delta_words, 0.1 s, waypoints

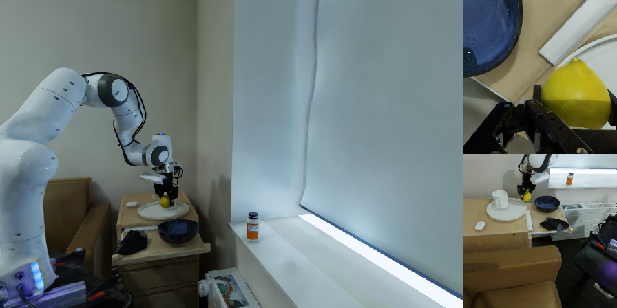R -318 422 1339, 1 99 15, -84 -7 53, 60. Camera 547, 0 13 99, 100 1 0

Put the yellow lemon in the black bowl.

R right 34 up 8 near 77 tipnear 4 ccw 13 tipright 1 close 41
